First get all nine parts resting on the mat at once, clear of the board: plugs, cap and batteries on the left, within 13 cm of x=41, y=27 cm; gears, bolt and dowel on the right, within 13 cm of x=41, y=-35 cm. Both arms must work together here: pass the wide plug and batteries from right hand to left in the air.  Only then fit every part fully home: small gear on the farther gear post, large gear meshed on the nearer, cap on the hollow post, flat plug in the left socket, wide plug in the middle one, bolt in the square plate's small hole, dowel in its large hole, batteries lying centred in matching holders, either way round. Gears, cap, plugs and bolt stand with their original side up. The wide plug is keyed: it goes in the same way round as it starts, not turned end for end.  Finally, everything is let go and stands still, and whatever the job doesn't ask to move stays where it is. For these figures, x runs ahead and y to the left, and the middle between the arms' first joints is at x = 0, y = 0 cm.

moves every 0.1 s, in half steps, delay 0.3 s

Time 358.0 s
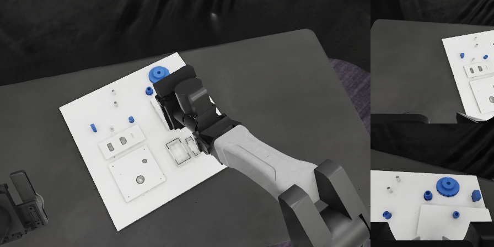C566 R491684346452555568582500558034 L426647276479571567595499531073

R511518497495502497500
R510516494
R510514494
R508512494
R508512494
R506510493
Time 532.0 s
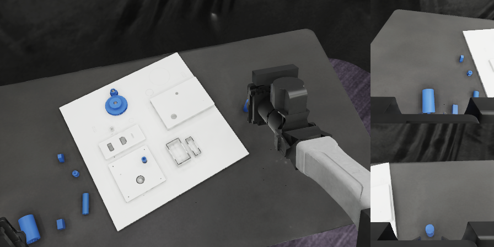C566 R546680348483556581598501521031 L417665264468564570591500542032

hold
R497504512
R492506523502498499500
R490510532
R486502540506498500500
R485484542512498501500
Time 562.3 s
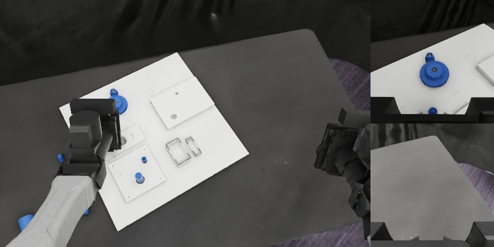C566 R581666311511564576599499486037 L452691334500558581600500499033

L496416501
L494402498506498500500
L481394487510494501500
L465392476513490499500
L434422458516484500500
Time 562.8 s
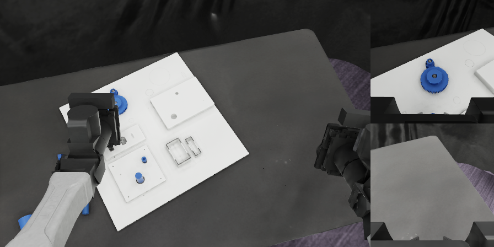C566 R581666311511564576599499486037 L452685336500558582600500499033

L404454442519476499500
L381506415511472499495
L378534406504472499495
L397534411502474499500
L415522420502478499500
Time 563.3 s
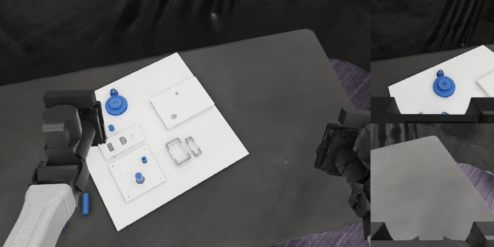C566 R581666311511564576599499486037 L441676328493552585600500508030

L443502442506484500500
L460494455506488500500
L477484476508494500500
L489478487508496500500
L495476495510498501500
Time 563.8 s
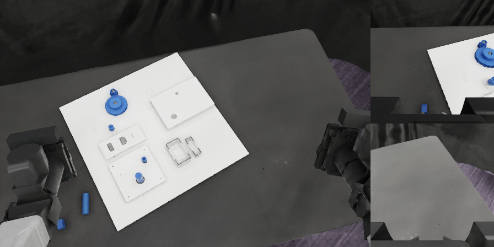C566 R581666311511564576599499486037 L424688312482560578597500523027

L495476495510498503500
L497476495510498501500
L497476495510498501500
L497478497508498500500
L496482501506498502500
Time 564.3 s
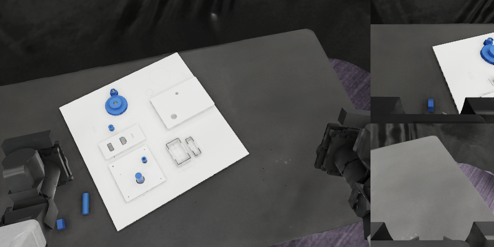C566 R581666311511564576599499486037 L423687310481559578597500524027

L496494501
hold
L501506496
L501506496
L501506498
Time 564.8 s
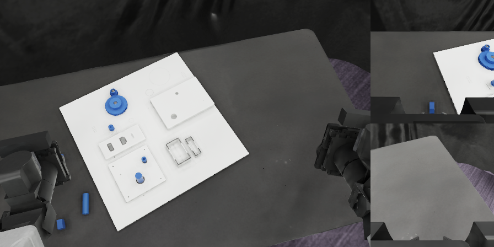C566 R581666311511564576599499486037 L423684311480556580597500524027

L501504498
L501504498
L501504498
L501504498
L501504498
L501504498
L497506510501500498500
L493510521502500499500
L490516532
L487520542
L488520545504500501500
L490516537
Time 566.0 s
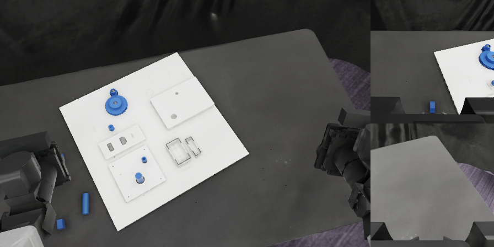C566 R581666311511564576599499486037 L422685311480556580597500525027

L492512531506500502500
L494512531
L495518526
L496520522500500500500
L497520518
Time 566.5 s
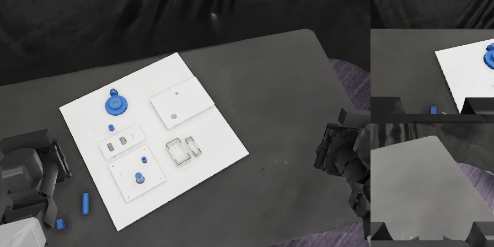C566 R581666311511564576599499485037 L421689314479556580597500525027

L498518516
L498514516
L498512516
L498512516
L498514516
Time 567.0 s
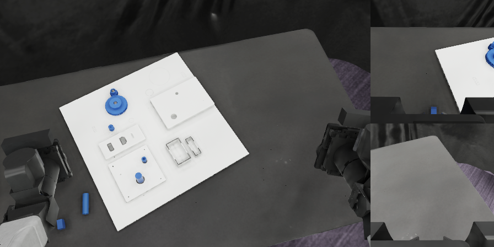C566 R581666311511564576599499485037 L421690314480556580597500525027

L498514516
L498510514
L499498512
L499488512
L499488510
L501496504
hold
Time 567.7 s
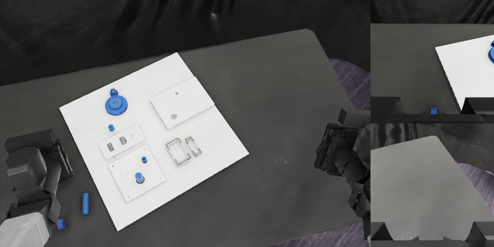C566 R581666311511564576599499485037 L421692315480557580597500525027

L503504497
L503504497
L503504497
L501504496
L501504496
L501504496
L501504496
L501504496
L501504496498500499473
L501504496498500499473
L501504496498500499486
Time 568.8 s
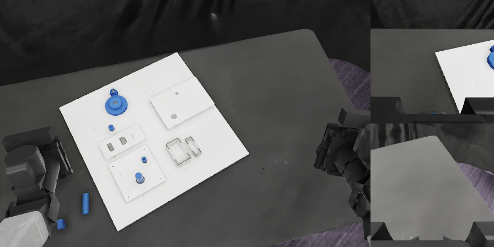C566 R581666311511564576599499485037 L420691316479556580597500525027

L501504496498500499494
L501504496498500499494
L501504496498500499494
L501490496
L501478496
L495458497498496499494
L491440496498494501494
L480416491498476506494
L470392488501458513494
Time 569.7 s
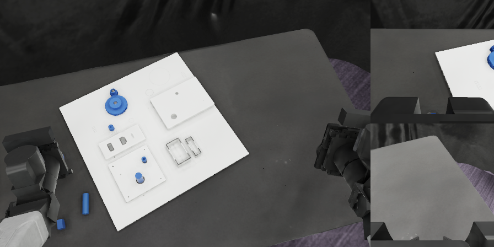C566 R581666311511564576599499485037 L421691316480557579597500525006

L500386494502438523494
L543394501501428529494
L608422514495440526494
L641446516488452522494
L627502512478472515494
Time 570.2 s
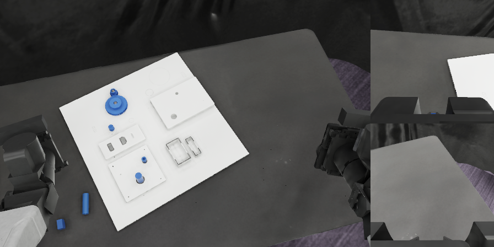C566 R581666311511564576599499485037 L425677319456555571588509547006

L608556499462488511494
L561586487465500507494
L523584491476506504494
L496564483483504504494
L491552477484504504494
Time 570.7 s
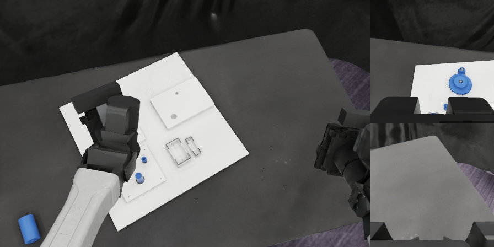C566 R581666311511564576599499485037 L454678326450558564585518550006

L494538484489504503494
L495530488491504502494
L495522495493502502494
L497518497493502502494
L497516497495502503494
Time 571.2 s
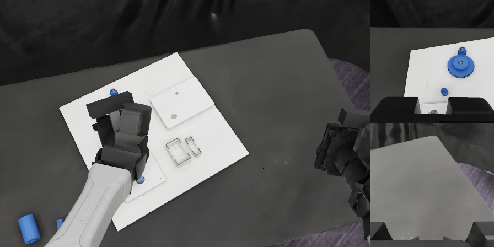C566 R581666311511564576599499485037 L454684323449562560585522548006

L497514497
L496510499
L496508499
L496506499
L498504499
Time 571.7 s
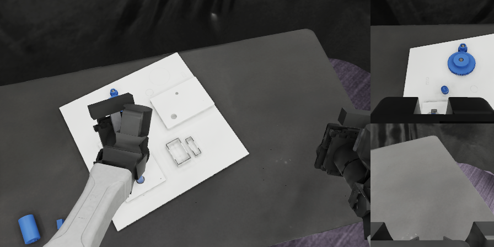C566 R581666311511564576599499485037 L453685323449562560585523548006

hold
hold
hold
L499504502
L499508502
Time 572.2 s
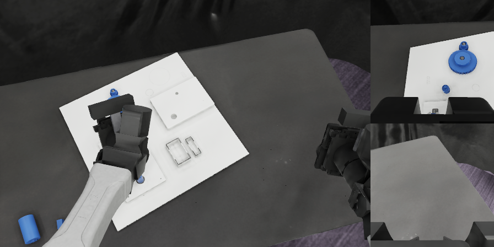C566 R581666311511564576599499485037 L453686323449562559585525547006

L500510500
L499510502
L501508502
L501506504
L501506502
L501510502
